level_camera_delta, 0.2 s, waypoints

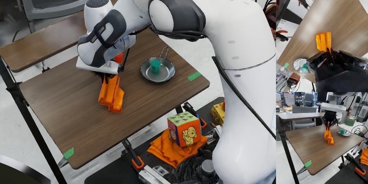R -121 990 856, 0 100 -1, -98 0 18, 9. Camera 1089, 0 78 63, 100 0 0

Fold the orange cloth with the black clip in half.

R487497500500500500491
